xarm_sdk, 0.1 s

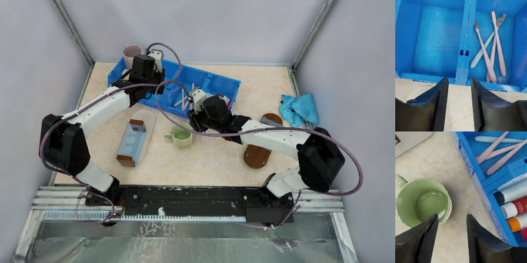R 280 -12 148, 60 59 -54, 71 -71 1, 36. L 418 135 202, 81 -20 -55, -23 -97 3, 28. Camera -184 -14 874, 49 -1 -87, 1 -100 2
right.set_servo_cartesian([279.6, -11.9, 147.7, 178.7, -57.5, 46.0])
right.set_gripper_position(362)
left.set_servo_cartesian([417.7, 134.7, 202.3, 177.4, -56.8, -10.9])
left.set_gripper_position(276)

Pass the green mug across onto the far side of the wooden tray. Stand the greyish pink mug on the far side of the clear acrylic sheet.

right.set_servo_cartesian([283.6, -6.7, 151.7, 179.5, -59.3, 44.4])
right.set_gripper_position(372)
left.set_servo_cartesian([483.8, 161.7, 228.0, 173.1, -58.3, -12.8])
left.set_gripper_position(324)
